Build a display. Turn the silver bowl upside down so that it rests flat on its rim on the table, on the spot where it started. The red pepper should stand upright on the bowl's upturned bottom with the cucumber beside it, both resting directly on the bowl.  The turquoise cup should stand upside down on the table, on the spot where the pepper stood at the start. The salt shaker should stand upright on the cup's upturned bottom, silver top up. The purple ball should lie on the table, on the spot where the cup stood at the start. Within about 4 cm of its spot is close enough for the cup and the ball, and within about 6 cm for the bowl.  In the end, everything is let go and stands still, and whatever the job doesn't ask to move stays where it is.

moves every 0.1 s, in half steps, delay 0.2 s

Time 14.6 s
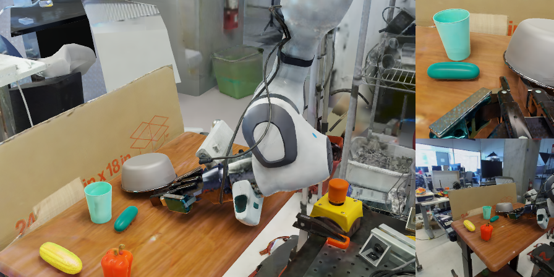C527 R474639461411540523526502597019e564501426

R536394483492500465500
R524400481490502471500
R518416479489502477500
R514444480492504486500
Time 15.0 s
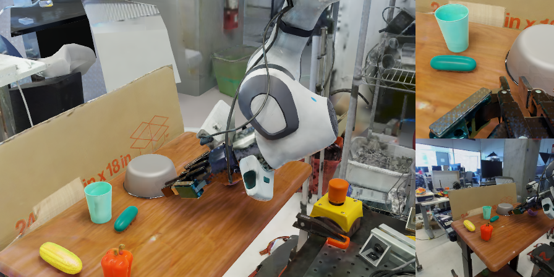C527 R479631461419554521524498597019e568493419

R513470481492504493500
R513486483493504495500
R514492484492504497500
R513492483494504498500
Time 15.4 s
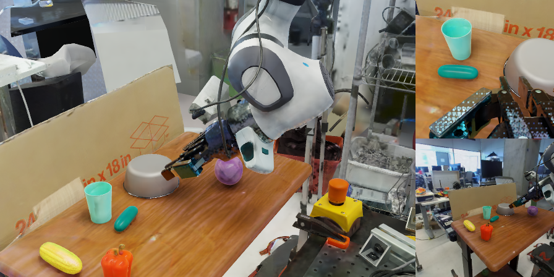C527 R479624461423560520524498597019e571487412

R510490484494502500500
R509488486
R508486490
R506488496
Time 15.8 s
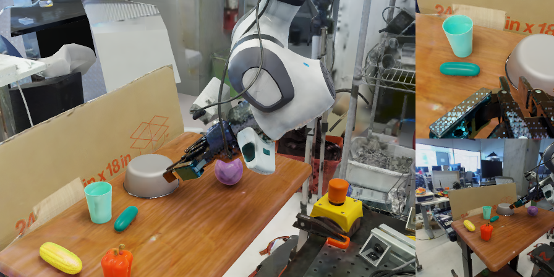C527 R480624460424561520524499597019e571487412

R504492500
R502498501
R501502503
R499504502
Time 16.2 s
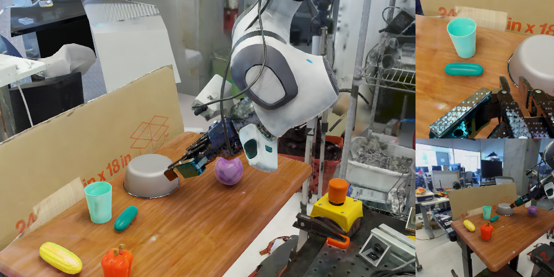C527 R481622458423561519525501597019e571485410

R499504502
R497504501
R497504501
R497504501
R497504501
R497504501
R497504501
R497504501
R497504501
R497502503
R497502503
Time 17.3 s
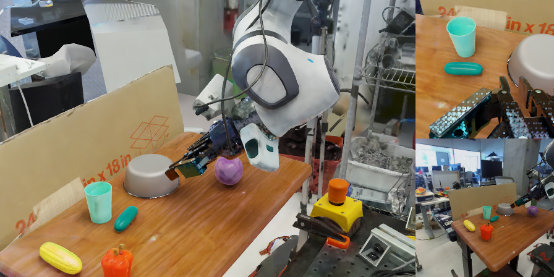C527 R482622458424562519525500597019e572485409

R497500503
R496498505
R496498505
R497498503
R499500504
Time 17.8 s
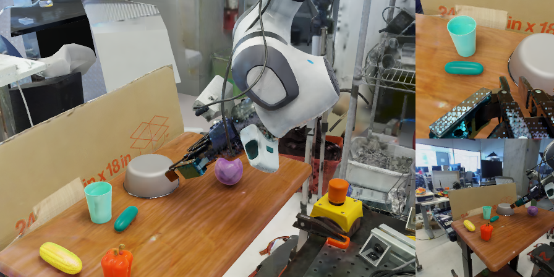C527 R481623458424562519525501597019e571485410

hold
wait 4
R498500499505494498500
R497500497508488496500
R491500495515472495500
